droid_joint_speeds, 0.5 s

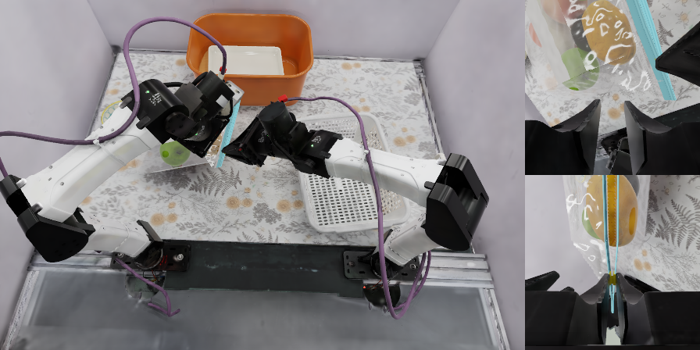R joints 56 88 64 -7 -1 81, 224 103 199, 45 71 -54, -15 -53 -83, 7. L joints -46 74 84 -75 -21 -7, 211 168 245, 53 -4 -85, -49 -83 -27, 26. Camera -180 20 853, 46 0 -89, 4 -100 2

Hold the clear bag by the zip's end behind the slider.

[0.00, 0.00, 0.00, -0.01, 0.00, 0.00, 1.00, -0.95, -0.17, -0.52, -0.10, -0.90, -0.62, 0.71]
